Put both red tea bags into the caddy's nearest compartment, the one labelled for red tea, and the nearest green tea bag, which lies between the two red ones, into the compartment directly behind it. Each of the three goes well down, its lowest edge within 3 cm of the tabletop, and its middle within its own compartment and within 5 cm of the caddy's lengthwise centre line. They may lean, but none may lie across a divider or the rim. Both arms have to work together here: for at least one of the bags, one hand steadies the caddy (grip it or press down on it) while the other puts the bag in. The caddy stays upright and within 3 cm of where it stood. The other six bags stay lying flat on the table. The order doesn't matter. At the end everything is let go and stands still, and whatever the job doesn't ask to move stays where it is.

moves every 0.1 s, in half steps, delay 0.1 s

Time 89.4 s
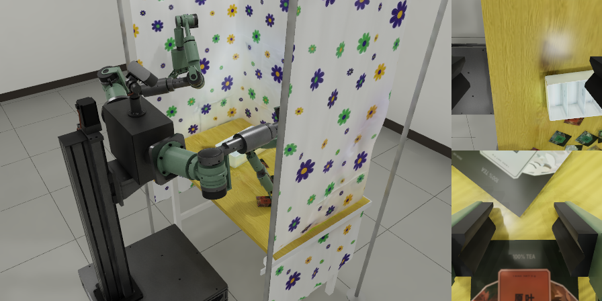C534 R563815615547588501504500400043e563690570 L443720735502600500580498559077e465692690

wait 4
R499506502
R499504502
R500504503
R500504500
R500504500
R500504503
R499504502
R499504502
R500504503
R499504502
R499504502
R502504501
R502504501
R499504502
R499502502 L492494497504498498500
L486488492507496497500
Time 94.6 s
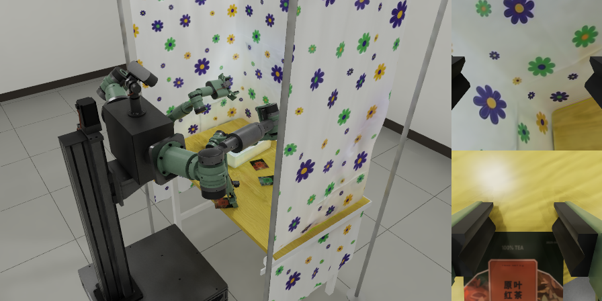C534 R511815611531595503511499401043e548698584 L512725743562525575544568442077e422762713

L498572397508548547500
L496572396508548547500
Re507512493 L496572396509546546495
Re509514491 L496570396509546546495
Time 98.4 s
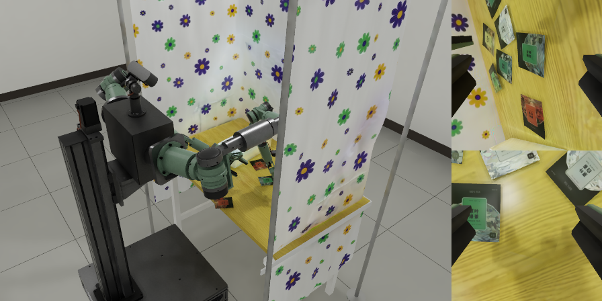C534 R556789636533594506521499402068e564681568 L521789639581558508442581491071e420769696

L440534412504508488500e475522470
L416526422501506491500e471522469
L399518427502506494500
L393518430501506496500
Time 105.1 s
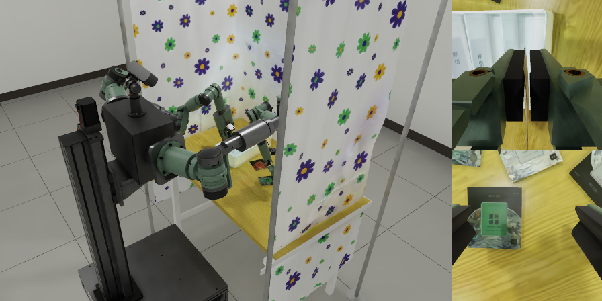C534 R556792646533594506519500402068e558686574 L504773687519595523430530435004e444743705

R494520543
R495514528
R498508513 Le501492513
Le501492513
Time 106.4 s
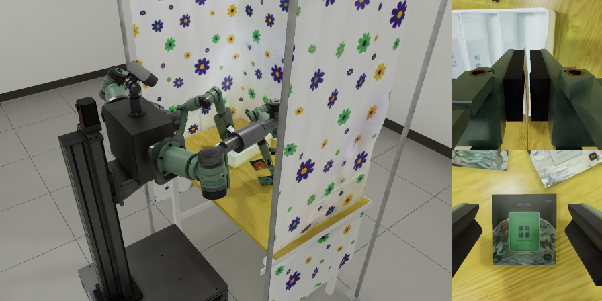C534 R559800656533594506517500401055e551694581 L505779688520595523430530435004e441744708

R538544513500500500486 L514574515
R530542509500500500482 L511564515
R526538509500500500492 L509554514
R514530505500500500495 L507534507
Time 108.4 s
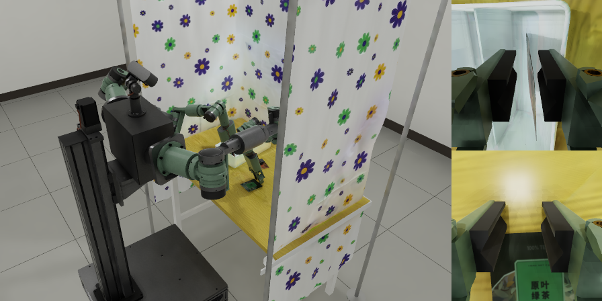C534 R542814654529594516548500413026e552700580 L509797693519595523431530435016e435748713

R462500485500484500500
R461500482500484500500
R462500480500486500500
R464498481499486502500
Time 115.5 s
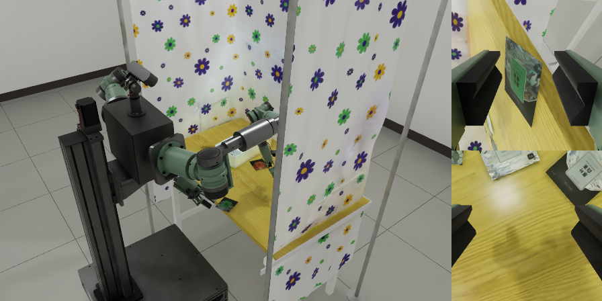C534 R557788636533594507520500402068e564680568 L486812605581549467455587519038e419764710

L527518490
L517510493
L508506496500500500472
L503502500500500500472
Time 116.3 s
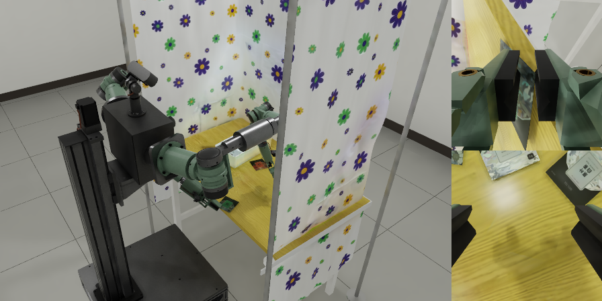C534 R557788636533594507520500402068e564680568 L491815603580549464456587520011e422762710

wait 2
L499492502
L499484502
L503474500500500500490
L505464496500500500490
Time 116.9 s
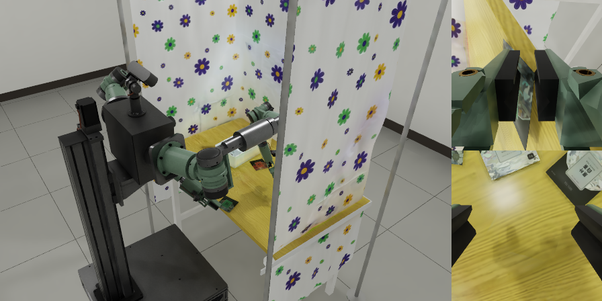C534 R557788636533594507520500402068e564680568 L491813603579549464455587520009e423761710

L511460495500500500493
L517456493
L511474495
L504492498e497504498
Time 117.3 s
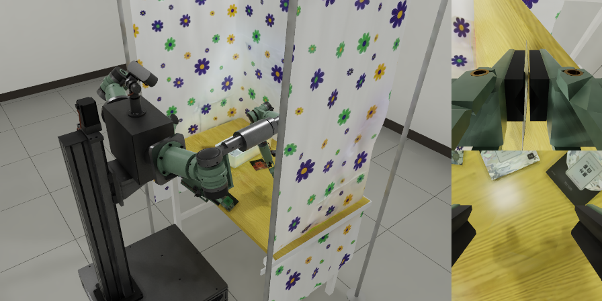C534 R557788636533594507520500402068e564680568 L493806603579550464455587521003e427758710

L503496500
hold
hold
hold
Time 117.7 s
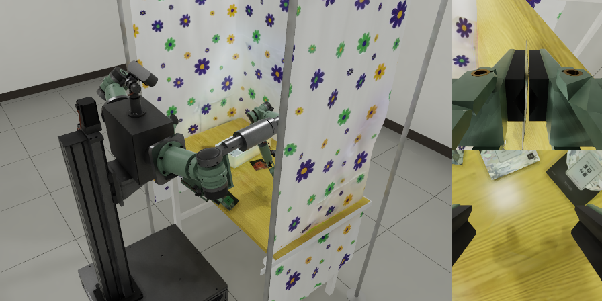C534 R557788636533594507520500402068e564680568 L493805602579550464455587521002e427758710

L509498509500498500499
L519496518500496503499
L538492532499494504499
L557488548501492506499
L572482567501486508499
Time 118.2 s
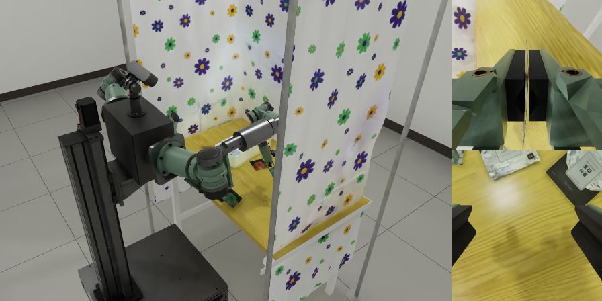C534 R557788636533594507520500402068e564680568 L499804607579552467452586519002e428755713

L583476580500484510499
R498502513501492498500 L567464588499480514499e519456531
R496504526501486498500 L549456592500474517499e521458522
R487508555502472497500 L519444593502466521499
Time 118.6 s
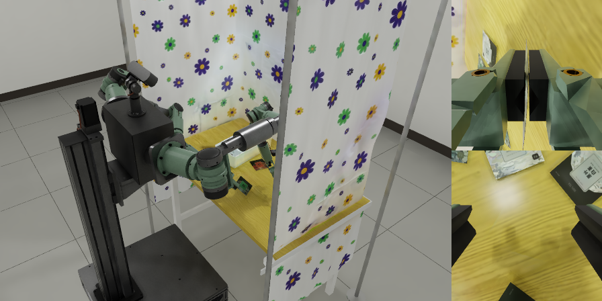C534 R556789638533594508525500403068e563681569 L514798625577559479442580512002e434745719

R481514580504460495500 L497432594501464526499
R475516603506450495500 L481424592500462527499
R471518615507442493500 L470420597502458528499e532460486
R470520617507440493500 L476428598502456528499e529468484
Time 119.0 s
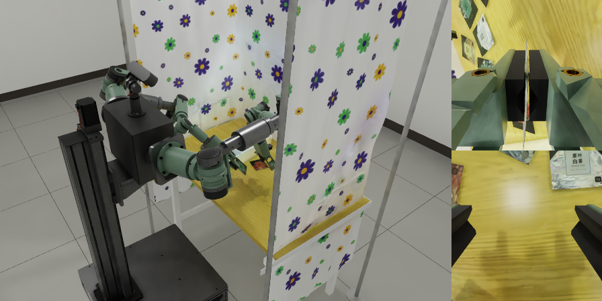C534 R552791657532592523556501417068e559685574 L512784647567574501426567493002e441734721

R469520618507440493500 L483442599501456530499
R474518605506448495500 L498458602501458530499
R477516590505456496500 L510476606501458530499
R484512560504472498500 L522494610501456530499e516476492
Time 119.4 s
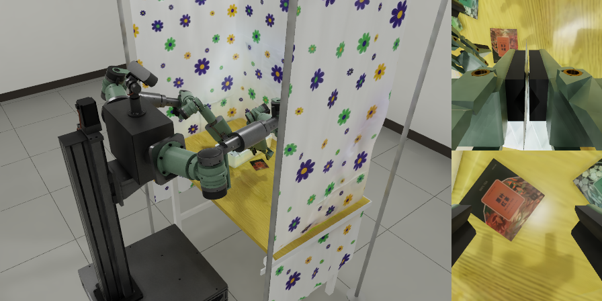C534 R547795681523589539586500450068e553692580 L510773670545587521419549467002e446725719

R489508536503484500500 L531506611503456530499e516480484
R493504517500492500500 L527512593501462526499
R498502503 L524508576500470520499
L517504549501480513499
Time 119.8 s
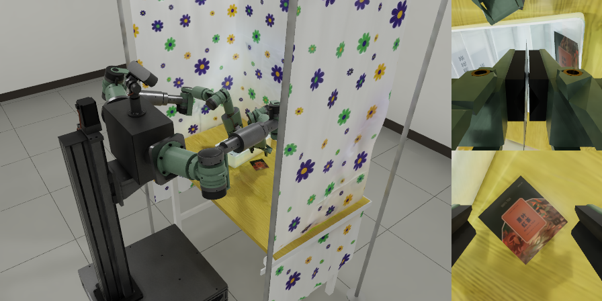C534 R545796688519588543592500460068e551696582 L516775692518593532424534444002e449720717

L511502530500488507499
L505502514499494504499
hold
hold
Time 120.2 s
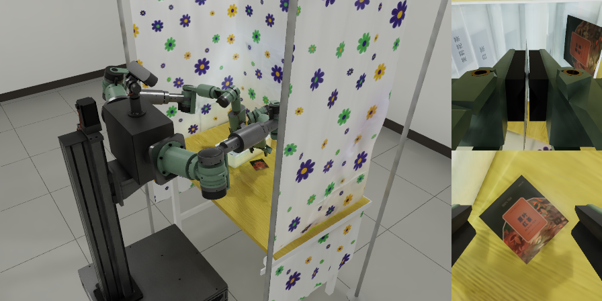C534 R545796688518588543591500460068e551696582 L517775698510594533428530437002e451717716

hold
hold
R500502503500500500496
R502504504
R504510508500500500484
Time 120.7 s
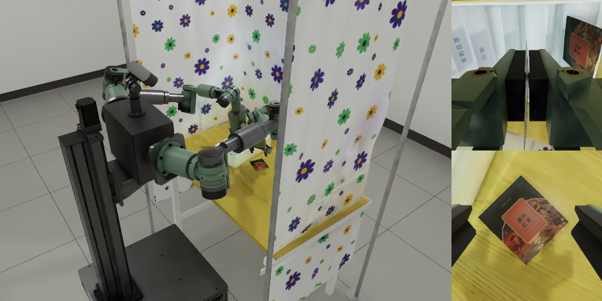C534 R545797688519589543591500459066e550696582 L517775698510594533428529437002e451717716

R503516512500500500487
R508524520500500500484
R512530528500500500493
R514540539500500500494
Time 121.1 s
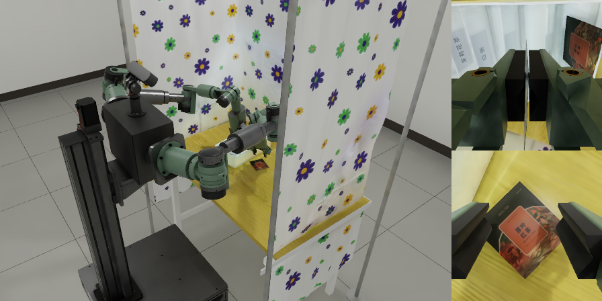C534 R547801692519588543591500460046e546701585 L517775698510594533428529437002e451717716

R517548549
R515546541
R507542532
R502532518
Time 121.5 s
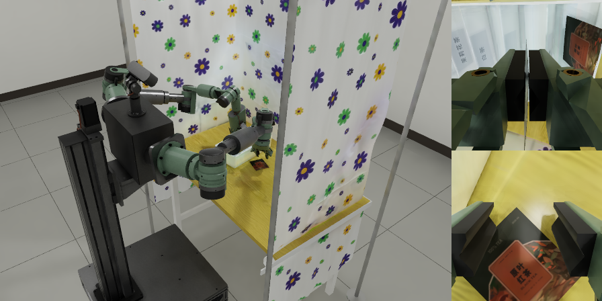C534 R551810701519588543592500460042e535709591 L517775698510594533428529437002e451717716

R495524504
R493514493
R493508485
R492504477497500500500
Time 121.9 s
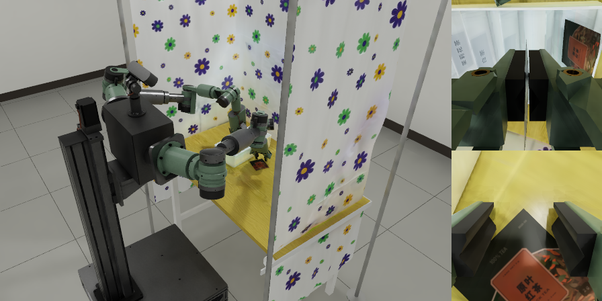C534 R549814702518588543592501460042e531713592 L517775698510594533428529437002e451717716

R491502469494502501500
R490500463
R488500462497502500500
R489500460
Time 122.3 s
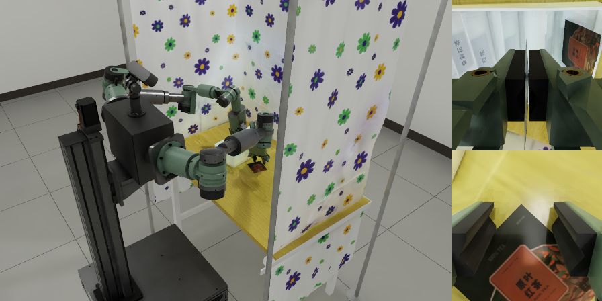C534 R546815695518590541591501458042e538711589 L517775698510594533428529437002e451717716

R486500461500502500500e538496475
R486500461500504500500e535496476
R488500462
R485500462498502499500
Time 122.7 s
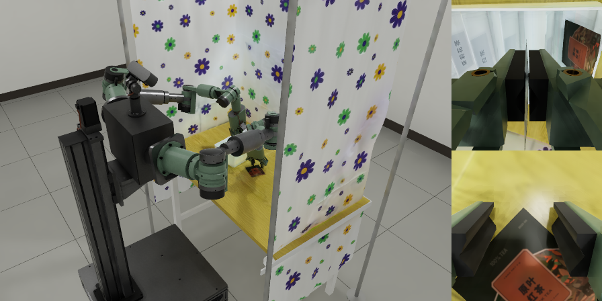C534 R543815687518590540590501456042e546709584 L517775698510594533428529437002e451717716

R484500461
R484500461500502500500 L502510501
R485498462 L504518505
R485500462497502500500 L507540510
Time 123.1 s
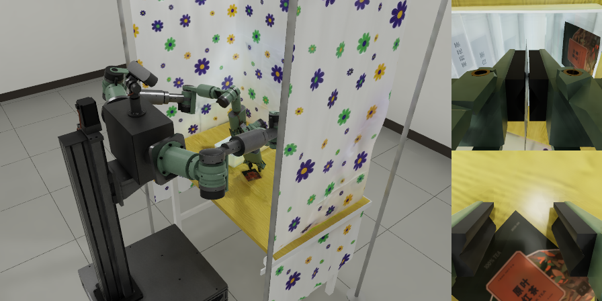C534 R539815678519590539589501454042e551706580 L518776698510594532428529437002e451717716

R484500461497504500500 L513558512
R484500461497504500500 L514570515
R484500464 L514576515
R483500463497502500500 L512566514e489542487
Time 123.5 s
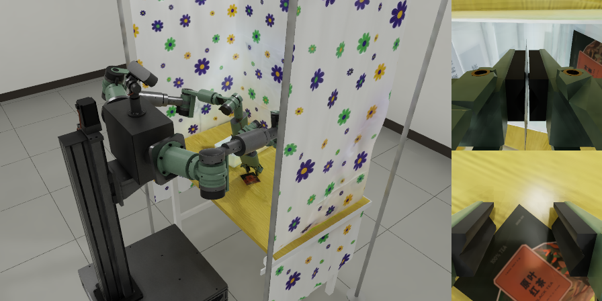C534 R535815670520591537588501452042e554704578 L521789701510594532428529437002e450722715

R481500462496504502500 L510552510e491536486
R483500463 L505534506
R483500463497502500500 L502518504
R483500463497504500500 L502508501500500500515
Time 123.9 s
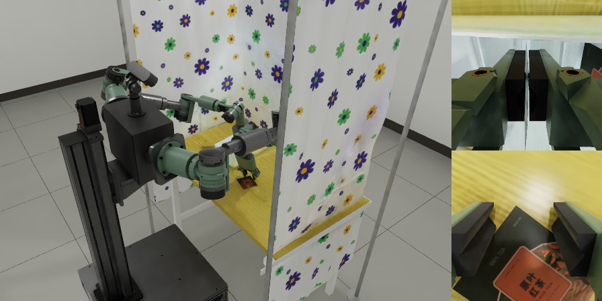C534 R531815662519592534586501450042e556702577 L523798703510594532428529437002e448728713

R481500464 L500502500500500500515
R481500464497502500500 L500500500500500500513
R480500463496504502500
R480500463
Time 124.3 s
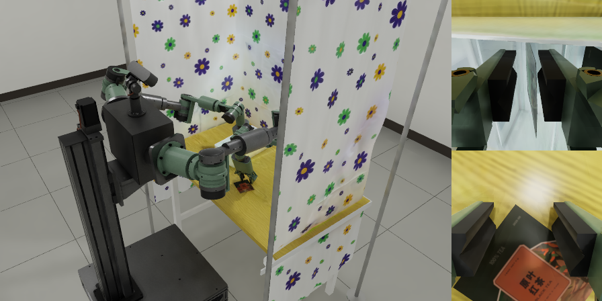C534 R527815654520593532585500448042e557701576 L523799703510594532428529437016e448728713

R481500464499502502500
R481500464497504500500
R480500463
R479500465499502502500
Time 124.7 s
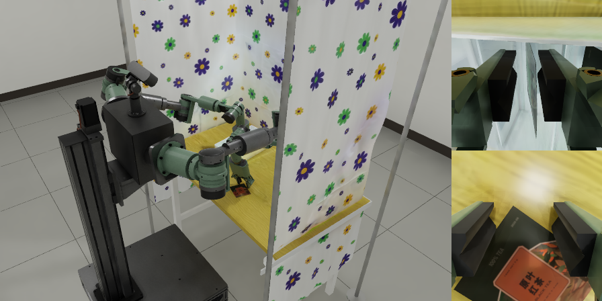C534 R522815645520593530584500445042e558701575 L523799703510594532428529437016e448728713

R480500466499504502500
R480500466497504500500
R477500466497502500500
R477500464499502502500
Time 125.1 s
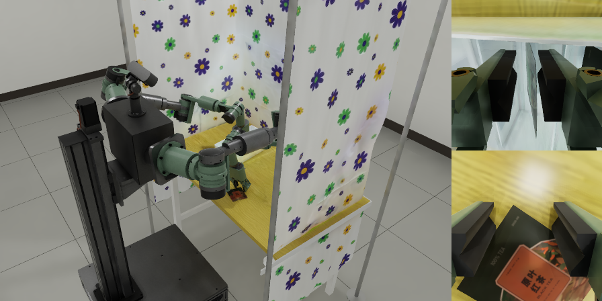C534 R518815638520594528582500443042e558700574 L523799703510594532428529437016e448728713

R477500464498502503500
R477500466496504502500
R477500466e493496510
R477500466497502500500
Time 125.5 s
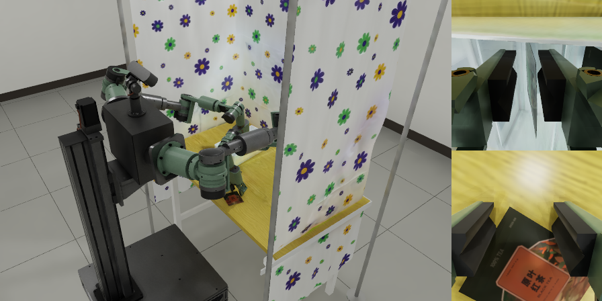C534 R513815630519595526580500440042e558701575 L523799703510594532428529437016e448728713

R478500469
R480500473500502500500
R482500474
R484500478500502500500
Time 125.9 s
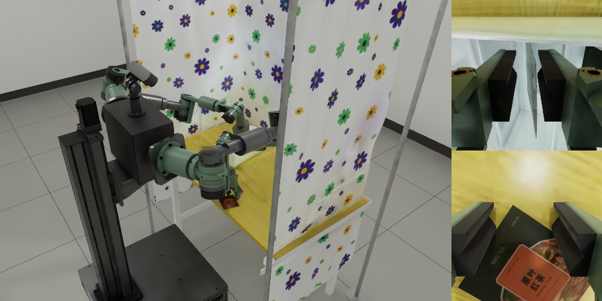C534 R508815624519595525579500439042e557701576 L523799703510594532428529437016e448728713

R487500481
R491500486
R493500493
hold
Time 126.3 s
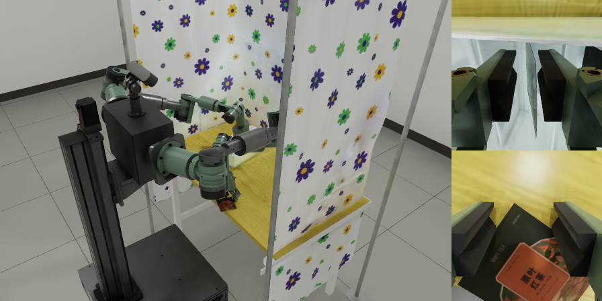C534 R506815620519595524579500438042e556702577 L523799703510594532428529437016e448728713

hold
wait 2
R500492500
R500486500
R516470504500508500500
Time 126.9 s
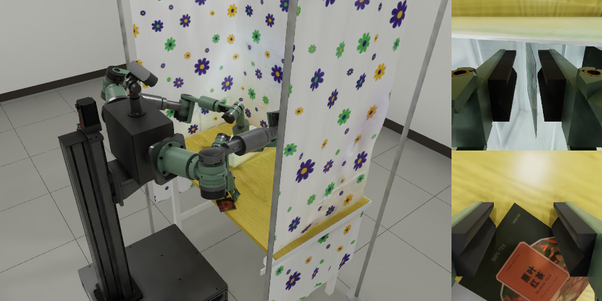C534 R505814619519595524579500439042e556701576 L523799703510594532428529437016e448728713

R532458511500512500500
R560452519500522500507
R583450528501532498507
R603452535502540497513 L500490497
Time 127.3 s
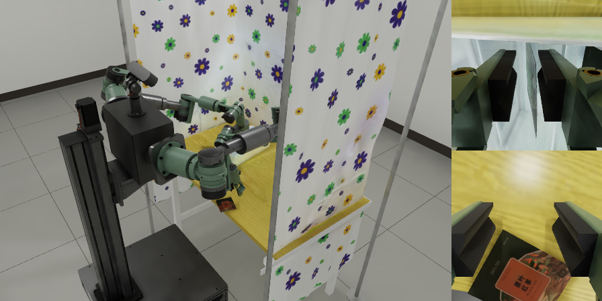C534 R515805622522595521570500429045e559694573 L523799703510594532428529437016e448728713

R610456535501542498510 L497482493
R616456537501544498514 L498466482500502497500
R615454536501544498510 L501452468502506494500
R601458531501538498512 L509448443502514487509
